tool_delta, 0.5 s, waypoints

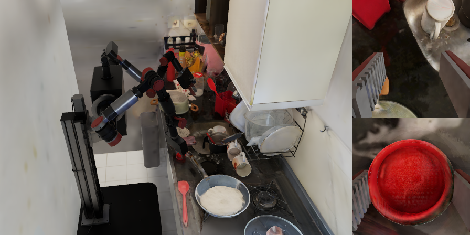R 24 1199 1367, 20 97 15, 60 0 -80, 53. L 120 1022 1795, 54 83 -15, -28 1 -96, 40. Camera 1226, 0 56 83, 100 0 0

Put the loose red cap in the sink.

R564465471506505507487 L500500500500500500499
